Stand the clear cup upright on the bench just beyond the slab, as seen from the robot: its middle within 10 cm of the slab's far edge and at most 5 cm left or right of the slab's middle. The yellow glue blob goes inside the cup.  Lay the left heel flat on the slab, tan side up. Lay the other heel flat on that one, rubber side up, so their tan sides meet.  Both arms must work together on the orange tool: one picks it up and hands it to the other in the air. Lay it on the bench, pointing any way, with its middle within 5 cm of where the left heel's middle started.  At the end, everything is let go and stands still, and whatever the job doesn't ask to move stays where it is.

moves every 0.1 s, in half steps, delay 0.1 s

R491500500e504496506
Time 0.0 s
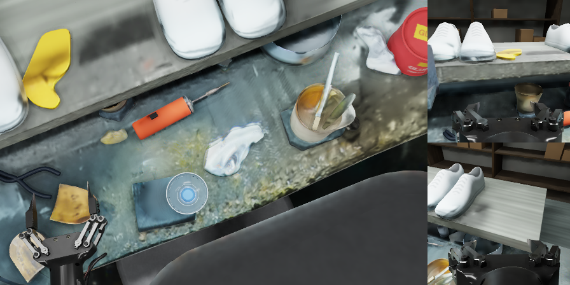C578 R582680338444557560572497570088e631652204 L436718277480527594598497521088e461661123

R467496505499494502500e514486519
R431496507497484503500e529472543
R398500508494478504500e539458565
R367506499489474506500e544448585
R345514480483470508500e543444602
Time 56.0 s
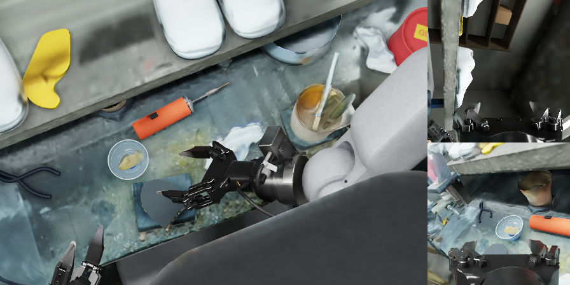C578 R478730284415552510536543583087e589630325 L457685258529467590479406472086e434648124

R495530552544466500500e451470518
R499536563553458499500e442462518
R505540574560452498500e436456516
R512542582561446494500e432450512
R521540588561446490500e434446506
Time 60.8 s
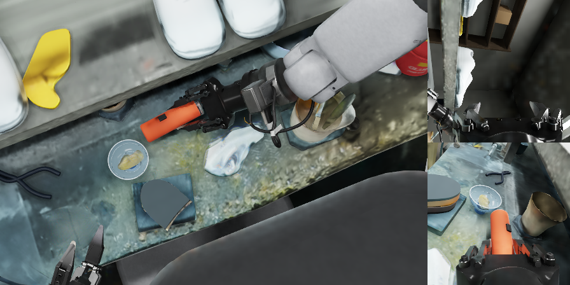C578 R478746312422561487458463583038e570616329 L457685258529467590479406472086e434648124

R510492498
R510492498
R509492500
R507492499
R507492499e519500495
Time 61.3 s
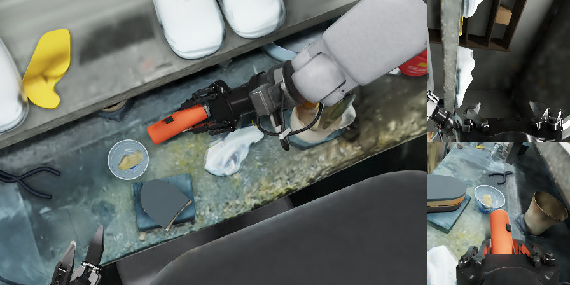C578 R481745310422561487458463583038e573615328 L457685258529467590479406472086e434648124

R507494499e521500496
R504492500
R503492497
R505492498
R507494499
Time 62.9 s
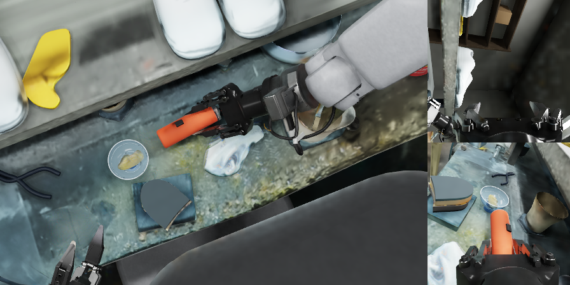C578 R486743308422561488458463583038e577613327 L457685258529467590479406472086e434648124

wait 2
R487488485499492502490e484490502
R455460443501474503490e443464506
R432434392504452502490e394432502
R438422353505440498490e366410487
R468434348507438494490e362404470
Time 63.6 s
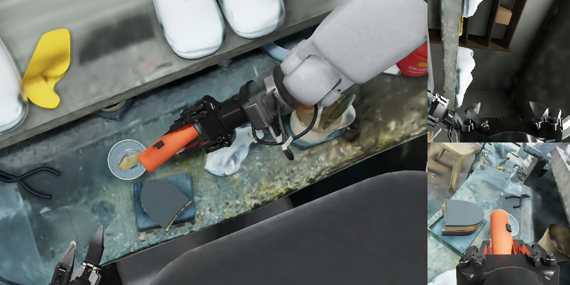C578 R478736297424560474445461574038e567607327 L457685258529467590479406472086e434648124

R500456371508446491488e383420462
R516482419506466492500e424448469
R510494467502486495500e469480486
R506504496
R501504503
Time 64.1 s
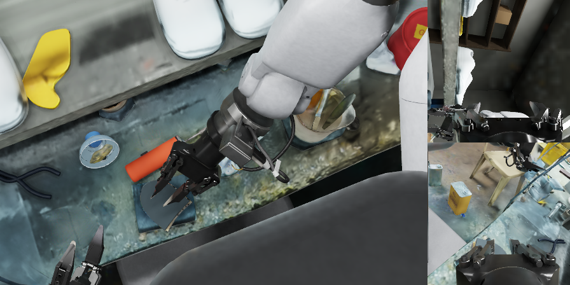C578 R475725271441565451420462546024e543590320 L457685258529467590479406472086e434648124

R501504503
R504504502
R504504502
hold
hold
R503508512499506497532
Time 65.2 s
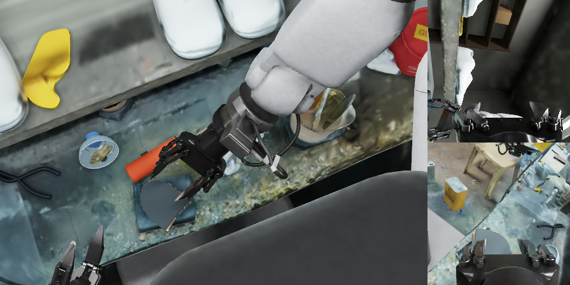C578 R477729276440567456423467555056e551594323 L457685258529467590479406472086e434648124

R503514523496512494500e523514508
R504516526496514494500e527516508
R501510518497510497500
R503510514497508497500
R504514521496512494500
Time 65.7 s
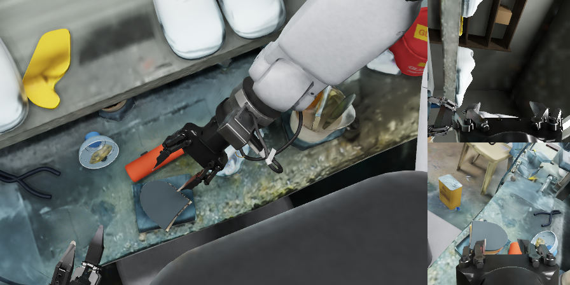C578 R477732281439569460427472562056e555596324 L457685258529467590479406472086e434648124

R507518525497514492500
R505512518498508495500
R505512518498508495500
R507514523496512494500
R509518524496512494500e514510504
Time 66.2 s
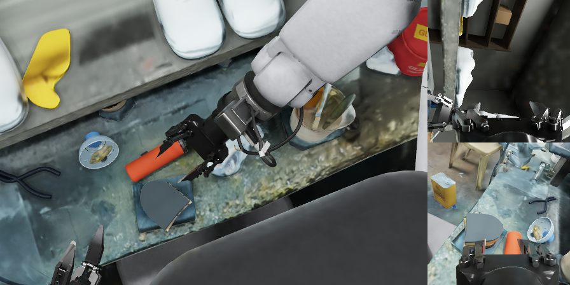C578 R478735286439571464432478570056e555597325 L457685258529467590479406472086e434648124

R506512516497508497500
R503510514499508497500
R502510516498510495500
R504510517498510495500
R504510515497508497500
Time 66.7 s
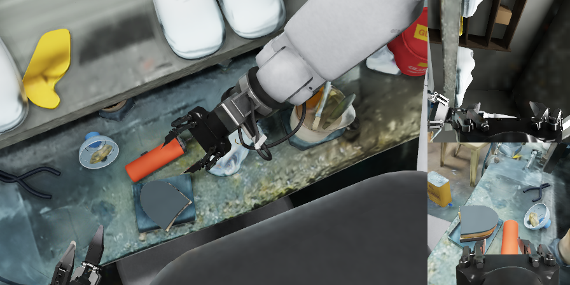C578 R479738291439573467438482576056e557598325 L457685258529467590479406472086e434648124

R503510512497506497500
R503510512499506497500
R503508512499506497500
R504508511499506497500
R506508511499506497500
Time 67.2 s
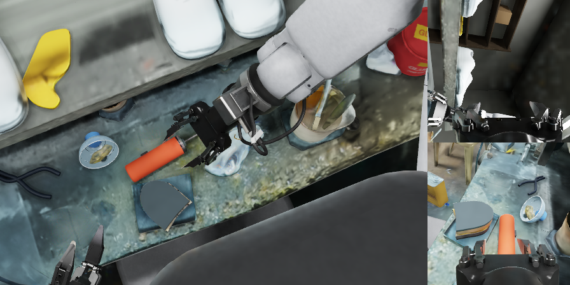C578 R480739294440574469441485580056e557599325 L457685258529467590479406472086e434648124

R505508509499506497500
R505508509499504497500
R503508508497504497500
R504508511497504497500
R502508510499504497500
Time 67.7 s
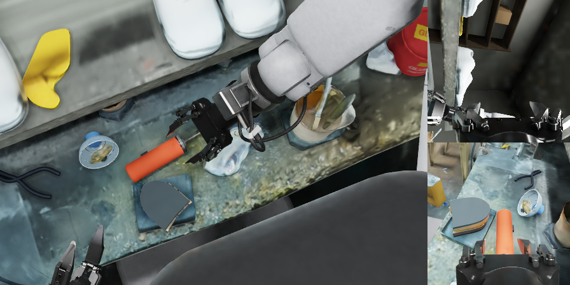C578 R481741296440574471444488582056e557600326 L457685258529467590479406472086e434648124

R503506508
R504506506499504497500
R503506508499506497500
R503506508499506497500
R502508510
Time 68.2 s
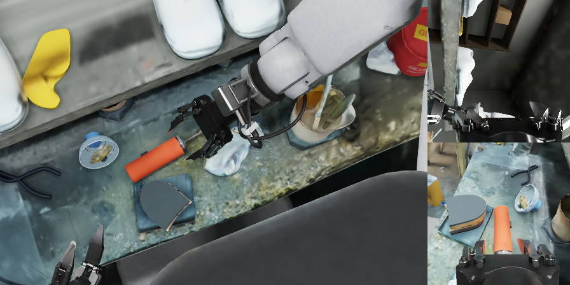C578 R481742298440575472447489584056e557600326 L457685258529467590479406472086e434648124

R504506506
R503502503
hold
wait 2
R493510497
R486520496
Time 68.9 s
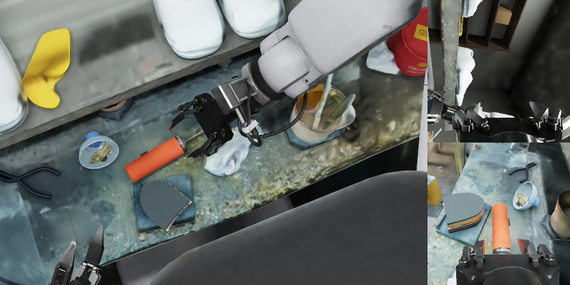C578 R481743299441576473448490585056e557601326 L457685258529467590479406472086e434648124

R481524494500498500500
R480520496
R481520494
R482522492
R484520493
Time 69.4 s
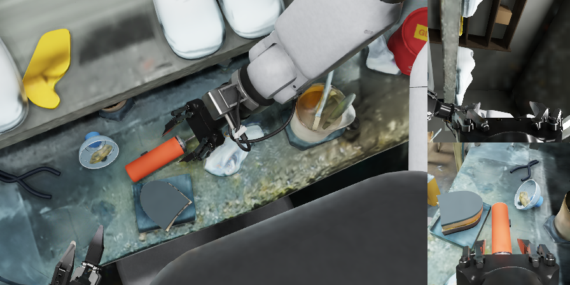C578 R477748297441576472448490585056e553606328 L457685258529467590479406472086e434648124

R485516495
R486514496
R485516494e504524506
R484518493e506528507
R485514494
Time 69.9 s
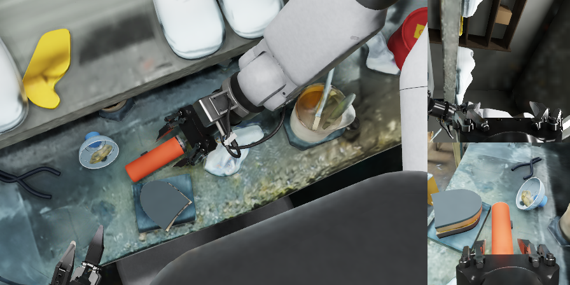C578 R474753296441576472447490584056e551611329 L457685258529467590479406472086e434648124

R486512496
R492506499500498500467
R496502500500498500467
R496500500500500500477
R496500498500500500487
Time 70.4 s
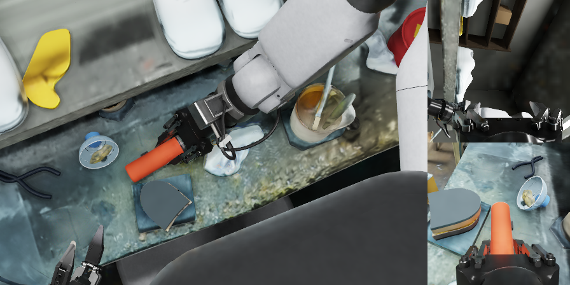C578 R473754295441576472447490584038e551614329 L457685258529467590479406472086e434648124

R496500498500500500486
R496500498500500500486
R498492499
R498486499
R498474499e522486499
R498468499e528480497
R496466500
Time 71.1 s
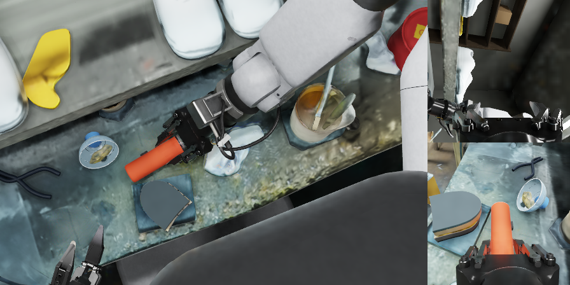C578 R473752295442576472447491584038e552612329 L457685258529467590479406472086e434648124

R497468501
R498468504
R500466504
R500466504
R501468507
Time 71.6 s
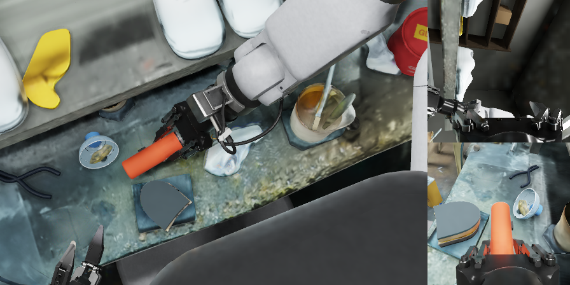C578 R473745296442576472447490584038e556606328 L457685258529467590479406472086e434648124

R502470505
R501482503
R500492500
hold
hold
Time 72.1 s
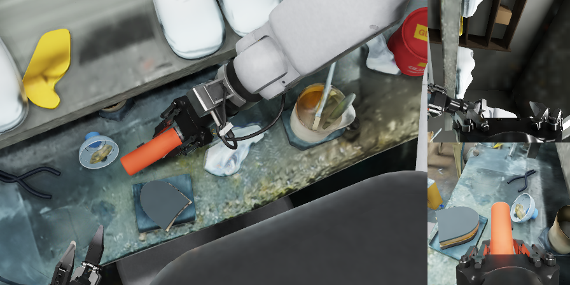C578 R473740296441576472447490584038e556601326 L457685258529467590479406472086e434648124

hold
R486482468504478500490e485488495
R467454400516432498490e447464486
R462436363525400498490e417448475
R477450398523418497490e432456475
R491478461512466499490e471480487
R496494494504494502490
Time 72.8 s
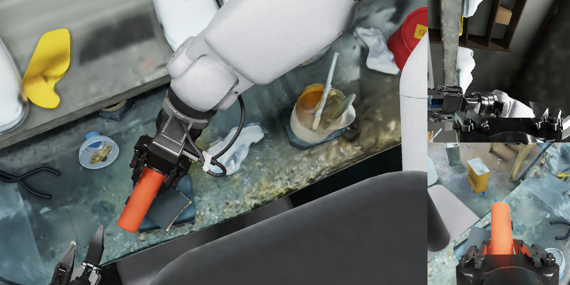C578 R468731275465583457410483540038e545594323 L457685258529467590479406472086e434648124

hold
hold
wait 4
L504504500498502504500e496494500
L518514499495508515500e491488500
L537528496491514531500e487482501
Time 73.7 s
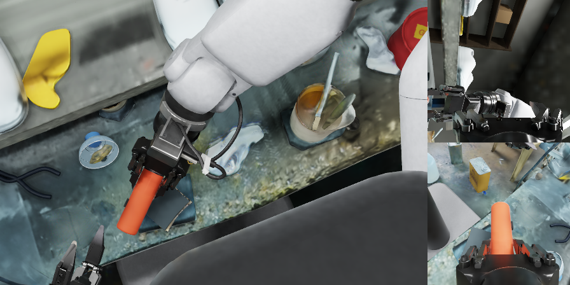C578 R468731275465583457409482539038e545593322 L458686258531468590482405473086e433647124

L546542494489518545500e481474503
L549558489489522556500e474470504
L541570485489526565500e471468507
L528578482491526570500e468464508
L508578482495526576500e467462512
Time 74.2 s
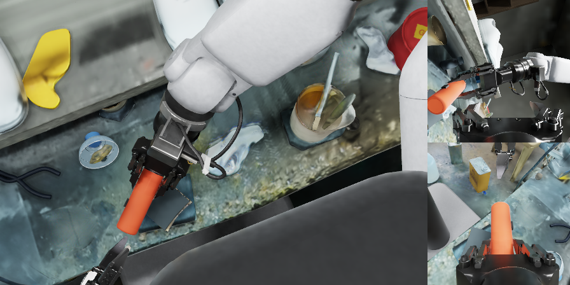C578 R468731275465583457409482539038e545593322 L469702255556500583526405483086e428641125

L492574483499526578500e466462513
L475562491505524574500e465464515
L466550498509524569500e467468516
L462536507511522564500e469472515
L463518514515518555500e474476515
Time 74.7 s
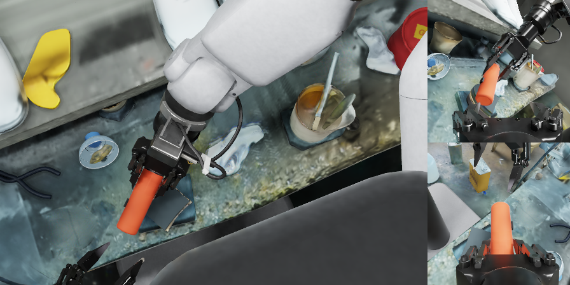C578 R468731275465583457409482539038e545593322 L464721252559540570576442469086e419633128

L469506515516516544500e479480513
L478502515511512531500e483484510
L489498510507508518500e489492506
L498496505503504508500e497496503
L500498500
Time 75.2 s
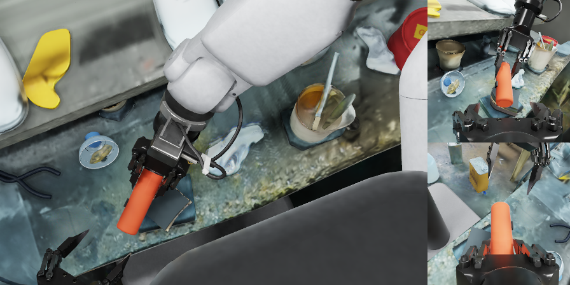C578 R468731275465583457409482539038e545593322 L457723255552551568585471456086e414629131

hold
hold
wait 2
L514510517501500498468
L526520531503500499468
L524516526503502499477
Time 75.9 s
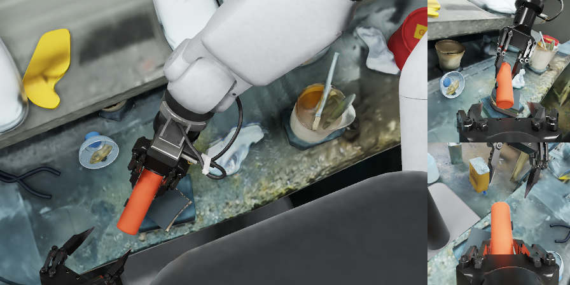C578 R468731275465583457409482539038e545593322 L458724256552551569585472456078e413630132

L519514521500502500493
L515516522
L515514520
L511512514
L508510512
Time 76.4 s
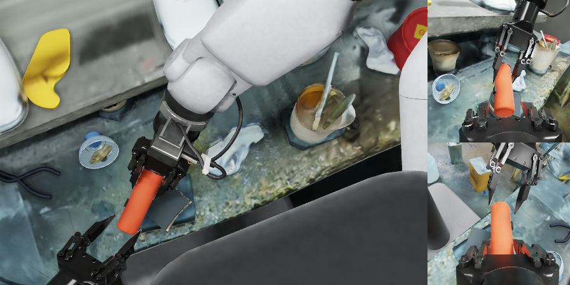C578 R468731275465583457409482539038e545593322 L464728263553550568585472455055e403636140

L506510511
L506508511
L507508510
L505508509
L503506508
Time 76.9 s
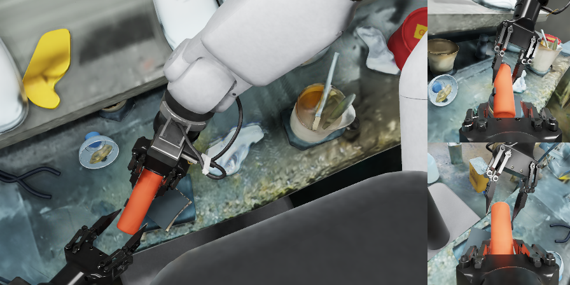C578 R468731275465583457409482539038e545593322 L466730265553550568585472455055e400638144

L502504505500498500468
L499504502500498500468
L500502500500500500478
L500500500500500500486
L500500500500500500486
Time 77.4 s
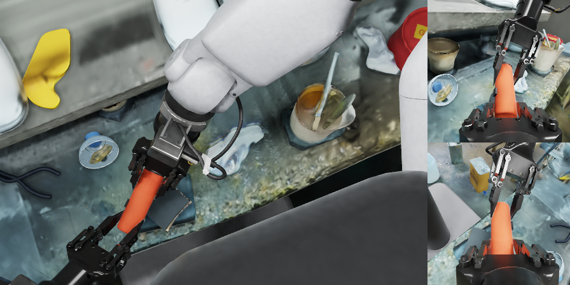C578 R468731274466583457409482538038e545593322 L466731266552550569585472456037e399640145

L500500500500500500486
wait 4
R499500502500500500518
R499500502500500500518
R500500500500500500515
R501500498498500499505
hold
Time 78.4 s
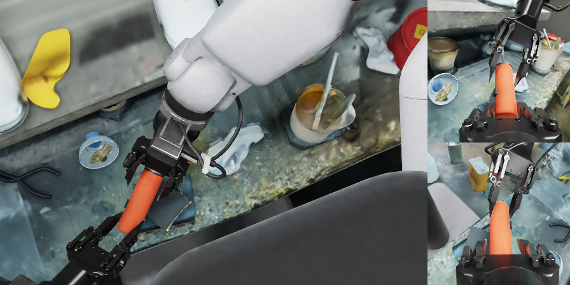C578 R468731275465583457410482539054e545593322 L466731266552551569585472456037e399640145

hold
hold
R505492502
R508484506
R510478511
R512476512e544498504
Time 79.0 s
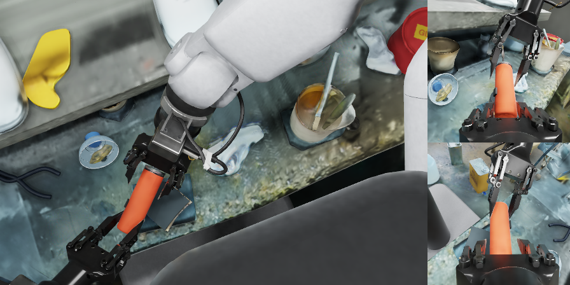C578 R469728276465583456409483539055e547592322 L466731266552551569585472456037e399640145

R512476512e549500504
R506480507
R508480506500498500533
R509476510502500501533
R510474513502500501523
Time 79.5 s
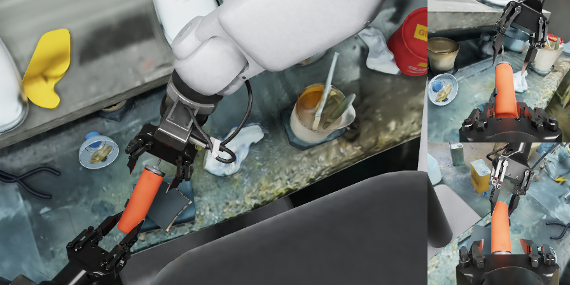C578 R471723279465583457409483539073e555590322 L466731266552551569585472456037e399640145

R511482509501500498507
R507492505
Re508504501
Re507506503
hold
